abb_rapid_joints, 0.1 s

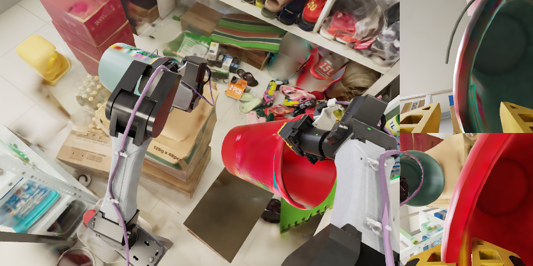R joints 4 113 90 -49 -37 12, 427 -27 132, 20 62 -76, 4 -78 -62, 5. L joints 14 135 72 28 -65 58, 437 423 40, 11 96 -24, -4 -24 -97, 46. Camera 89 -9 702, 34 25 -91, 59 -81 0
T_ROB_R: MoveAbsJ [4.1,113.1,89.9,-48.6,-36.9,12.0], vmax, fine, tool0;
T_ROB_R: g_MoveTo 5.2;
T_ROB_L: MoveAbsJ [13.7,135.0,72.2,27.5,-65.3,58.0], vmax, fine, tool0;
T_ROB_L: g_MoveTo 46.5;

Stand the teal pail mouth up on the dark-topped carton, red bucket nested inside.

T_ROB_R: MoveAbsJ [5.4,110.5,90.9,-61.8,-24.7,1.8], vmax, fine, tool0;
T_ROB_R: g_MoveTo 0.0;
T_ROB_L: MoveAbsJ [16.9,138.3,76.2,32.6,-63.8,63.3], vmax, fine, tool0;
T_ROB_L: g_MoveTo 46.6;
